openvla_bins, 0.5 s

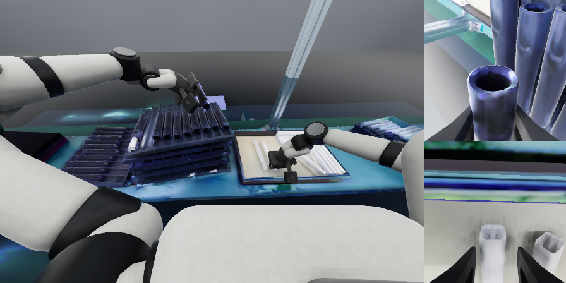R 294 119 646, -2 59 81, -100 4 -5, 33. L -37 -152 515, 64 26 72, -69 62 38, 29. Base. Camera 597, 0 -69 -72

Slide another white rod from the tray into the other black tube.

159 97 96 133 119 112 77 128 128 128 128 128 128 48 128 128 128
